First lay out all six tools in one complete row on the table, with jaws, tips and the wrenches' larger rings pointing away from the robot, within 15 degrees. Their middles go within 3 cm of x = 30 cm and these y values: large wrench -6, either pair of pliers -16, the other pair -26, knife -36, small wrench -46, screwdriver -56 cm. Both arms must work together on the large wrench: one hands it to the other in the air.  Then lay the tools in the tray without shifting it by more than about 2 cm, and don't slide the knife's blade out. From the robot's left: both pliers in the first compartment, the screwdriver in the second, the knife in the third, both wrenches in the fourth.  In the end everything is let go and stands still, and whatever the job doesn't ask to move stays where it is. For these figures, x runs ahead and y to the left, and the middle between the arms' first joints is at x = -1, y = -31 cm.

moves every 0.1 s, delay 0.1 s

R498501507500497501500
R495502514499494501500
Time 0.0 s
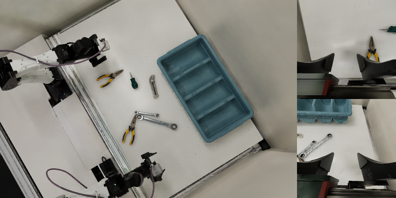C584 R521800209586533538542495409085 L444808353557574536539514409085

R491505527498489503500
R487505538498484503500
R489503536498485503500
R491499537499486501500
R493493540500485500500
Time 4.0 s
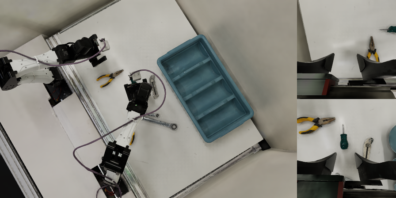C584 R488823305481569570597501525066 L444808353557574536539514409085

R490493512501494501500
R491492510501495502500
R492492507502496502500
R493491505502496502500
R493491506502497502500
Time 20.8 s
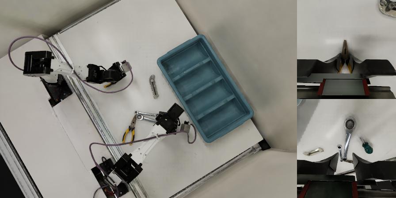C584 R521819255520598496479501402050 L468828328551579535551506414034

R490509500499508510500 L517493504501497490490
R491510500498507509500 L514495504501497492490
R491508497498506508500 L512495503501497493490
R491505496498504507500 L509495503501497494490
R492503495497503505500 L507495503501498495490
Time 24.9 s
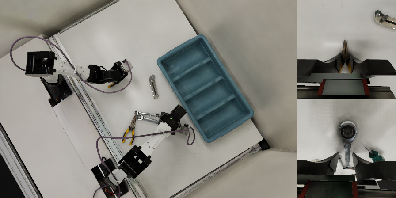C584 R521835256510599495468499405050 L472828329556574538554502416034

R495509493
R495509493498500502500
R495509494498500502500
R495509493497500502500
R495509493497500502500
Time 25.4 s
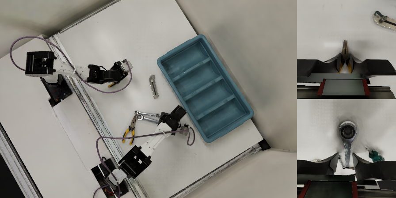C584 R521835256510599496468499405050 L472827329556573538554502416034

R495509493497500502500
R495509494497500502500
R495509494
R496504494498500501460
R496500494498500501460
R497500495498500501462
R498500498499500500483
R499500498499500500483
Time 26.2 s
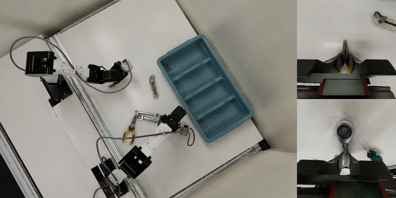C584 R520835255508600495469498405019 L472827329557573538554502416034

R499500499499500500483
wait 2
R499494498
R499489498
R500477498
R499466498
R500461499
R502458503
R502465503
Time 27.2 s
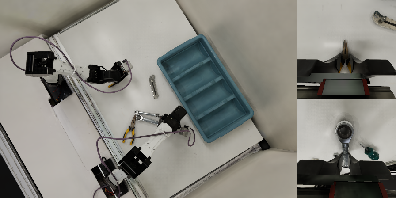C584 R520832254507599492469494405019 L472827329557573538554502416034

R502471502502500498490
R501475502503500498490
R502475503503500497490
R504476504504500497490
R504476505504500497490
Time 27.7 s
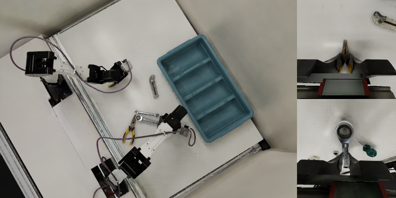C584 R519829253505599490469493405019 L472827329557573538554502416034

R504477505504500496490
R503481504504500497490
R501489502
R500498501
R499505501
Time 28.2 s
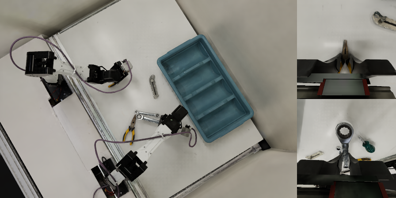C584 R520822254509599495469498405019 L472827329557573538554502416034

R499506501
R500506501
R500506501
R500506501
R499506501
R499505501
R500505501
R500504500
R500502500
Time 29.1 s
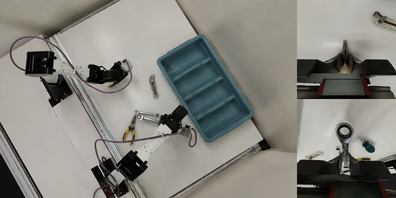C584 R520823254509599494469497405019 L472827329557573538554502416034

hold
hold
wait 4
L500500500500500500517
L500500500500500500517
L500500500500500500517
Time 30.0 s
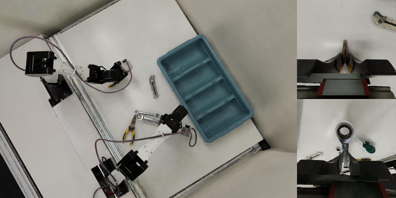C584 R520824254509599494469497405019 L472827329557573538554502416041

hold
L498497500
L498493500
L498482499
L497473499
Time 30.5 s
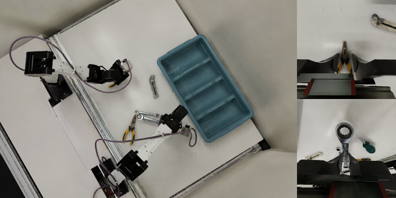C584 R520824254509599494469497405019 L473825329558572538554501416050

L493470488500503502500
L489471478501506502500
L483483465502509502500
L481492457503511503500
L482497460504509502500
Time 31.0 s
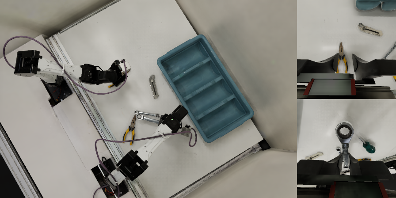C584 R520824254509599494469497405019 L474810322565568533548497412050

R494499501500499500490 L481501462504508502500
R489497502500497500490 L480502464504507501500
R488496503500497500490 L481504469504506501500
R477491507500494499490 L480504469504506501500
R468486510501492499490 L480505469505506501500
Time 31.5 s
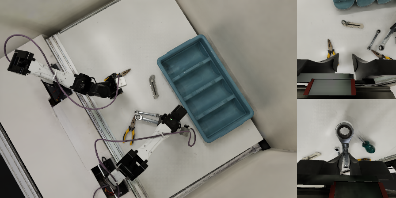C584 R518825254508599493470495405019 L472804304573564524533497406050

R470486509501492499490 L481509476505504502500
R467485510501492499490 L482507474505505501500
R466487508501492499490 L483505474505505500500
R462490506500492500490 L483502470505506499500
R460490507499491500490 L483500466504507498500
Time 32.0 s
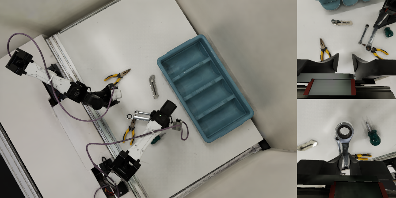C584 R507821258509599495481497402019 L468802290578560516522498402050

R464489508500492499490 L486499470504506498500
R467490506500493500490 L489497472503505497500
R470491503499495500490 L492496475503504497500
R474491502499496500490 L494495476502503496500
R481493501 L496498484502501498500
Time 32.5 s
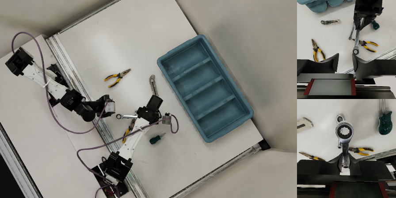C584 R494818262510599497493498400019 L464799276582557508510499400050

R482494500499498500490 L497501487502501498500
R484494498499498500490 L498503488
R485494498 L497504488503501499500
R486494498499498500490 L498504488503501499500
R487494499499498500490 L498506490
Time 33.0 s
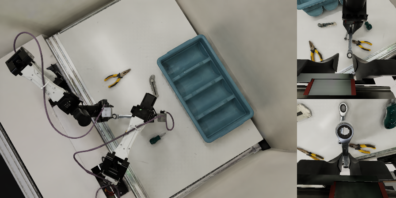C584 R489817263510599498497498400019 L463796271584554504506498400050

R488495499 L499506490503500499500
R490496498 L499507492
R490495498499499500490 L499507492503500500500
R489495498 L499506492502500500500
R490495498499499500490 L499507493
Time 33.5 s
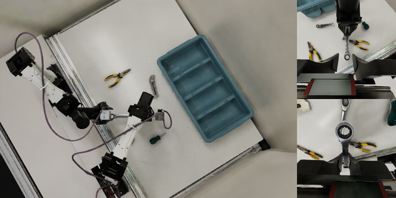C584 R486817264510599498500498400019 L462795268585553503504499400050

R492495498 L499508494
R494496497 L500508497
R496496496 L500509497503499500500
R496496497 L500508498
R496496497 L500509498
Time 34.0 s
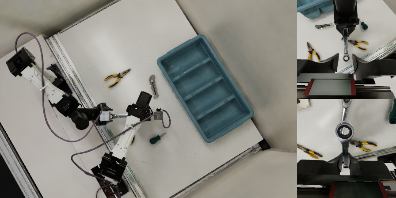C584 R485816264510599498501498400019 L462795266585552502503499400050

R497497497 L500509499
R498497498 L500505500
L500502501
hold
hold
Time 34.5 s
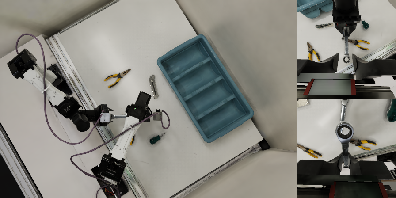C584 R484815263510599497500497400019 L462797266585552504504501400050

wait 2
L504504500
L510508499
L517512499500501501500
L521515498
L523514499
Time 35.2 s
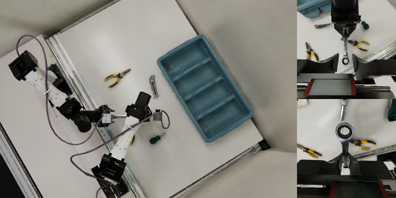C584 R484815263510599497500497400019 L464799265585552505505501400050

L522511496500504501500
L519509494499505500500
L517507494499505500500
L514507494498504500500
L511508495499504500500
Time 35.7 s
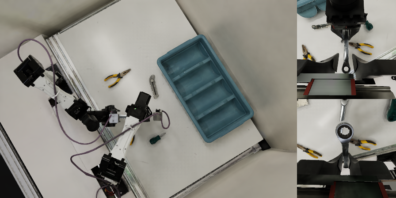C584 R484815263510599497500497400019 L471805266585553505505502400050

L507508496499503500500
L505508497499503500500
L503507499
L502507500
L500508502501503502500
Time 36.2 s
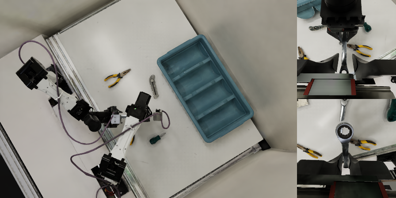C584 R484815263510599497500497400019 L473806264586551504504500400050

L499508503501503503500
L498509503502503503500
L498509503502502503500
L498508503502502503500
L498507502501501502500
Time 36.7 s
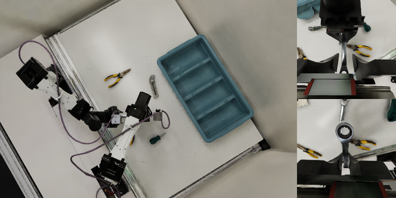C584 R484815263510599497500497400019 L473806264586552502503500400050

L498505502501501502460
L499502501500500501460
L500501500500500500460
L500500499500500500482
L500500499500500500482
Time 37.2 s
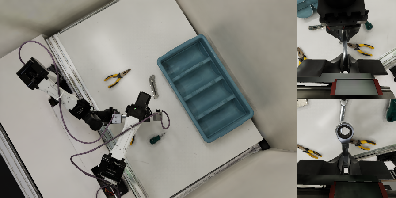C584 R484815263510599497500497400019 L473808265585553502502502400019

L500500499500500500482
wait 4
R500500501500500500533
R500500501500500500533
R499500501500500500530
L501493500
R500497500 L503488499497499496490
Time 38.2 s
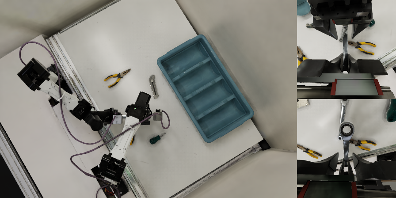C584 R484815263510599497500497400051 L472811265583556503501504400019

R501494500 L504488499497499496490
R504486500 L504489499498499496490
R506480499 L504488499498499496490
R511477496 L503489499498499496490
R515479493497500502500 L504489500498499496490
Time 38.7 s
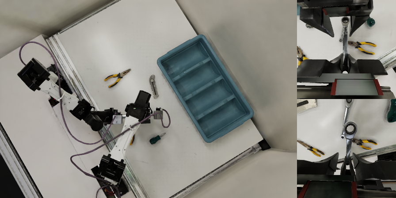C584 R485811266512599501501500400051 L472811265583556503501504400019

R518486490495500502500 L503490500498499497490
R520493489494500503500 L503494501
R513501489493500503500 L501498501
R511503489493499503500
R510503490494499503500
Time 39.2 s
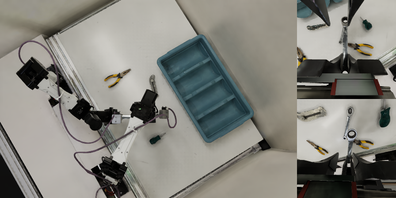C584 R492804267512599502500502400051 L473808264585553502501501400019

R511502492495499502500
R511502493496500502500
R510503493495500502500
R509504493495500502500
R510504494495500502500
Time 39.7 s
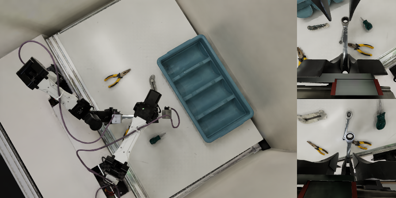C584 R495802266512599501501501400051 L473808265585553502502501400019

R510504493495500502500
R508505493496500502500
R505505493496500502500
R503506492496500502500
R502506493496500502500
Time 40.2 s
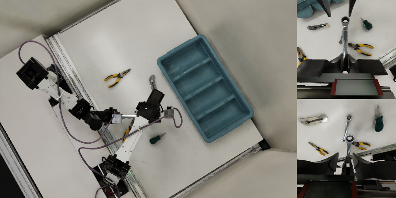C584 R497801266512599501501501400051 L473808265585553502502501400019

R502506493496500502500
R502506493496500502500
R502506494496501502500
R501505496497500501500
R500502498
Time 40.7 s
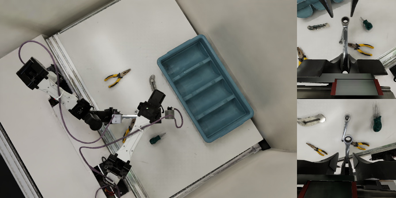C584 R498803265510599498501498400051 L473808265585553502502501400019

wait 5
L498501507500498500490
L495501515500496500490
R500500499500499499500 L489502529500492500490
R499501498501497498500 L484503543500489500490
R499502497501496497500 L480503552500486500490
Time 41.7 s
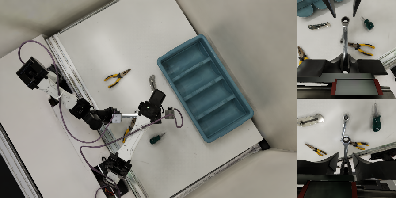C584 R497803264510599497502497400051 L472809267584554504504502400019

R497504495501492495500 L480502555500485499490
R495505492501489492500 L480502553499485499490
R493504491502486490500 L479505553500485500490
R492503492504484489500 L477506554500485500490
R494504493505482488500 L477507554501485500490
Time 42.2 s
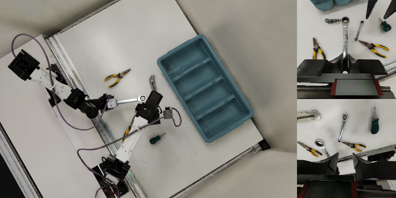C584 R496805262514599497511495401051 L466808285583553517520501402019

R496505494505483488500 L478508550501486501490
R496507495505482487500 L478509550501487501490
R496508496506481487500 L477509550501487501490
R497508497506483488500 L478510544501488502490
R497507496507481488500 L477511544501488502490
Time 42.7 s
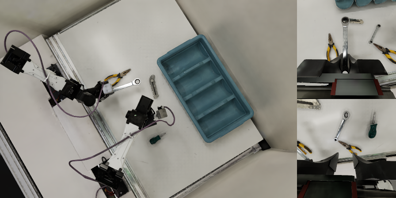C584 R493808257524597504531496405051 L460808303580552530535500406019

R497507497509480487500 L478512544501488502490
R497507497507483488500 L479514537501490503490
R496507498509481488506 L478515538501490503490
R497507500510480487506 L479514537501491503490
R494511496511477486508 L477516541501490503490
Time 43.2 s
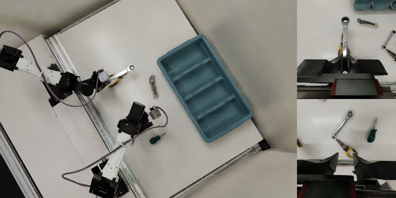C584 R490810254532593516551498414054 L454809317575551541549499413019

R493510495513475486500 L477517541501491503490
R494509498515474486506 L480519533500494503490
R494508501516474487500 L483522528500496504490
R492509503516473488506 L487524521499498502490
R490508505516473490500 L492524514499499501490
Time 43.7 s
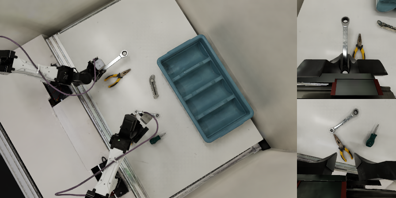C584 R487815248537586535572498431063 L447813334566552554562502422019

R492506507514479493500 L496519506
R492504508514480494500 L499518501499503499490
R492504508513482495500 L501518499499503499490
R492507505512483496500 L500519499499503499490
R492506504512484497500 L499519499
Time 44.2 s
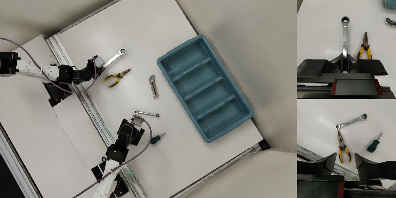C584 R484817247532578553587499450066 L445819337564553555564503423019

R494504505512485497500 L499516498498502499490
R493504505511486497500 L500514498498502498490
R493504505510487498500 L500514498498502499490
R493504506510488498500 L499515498
R495503506508491499500 L498512498
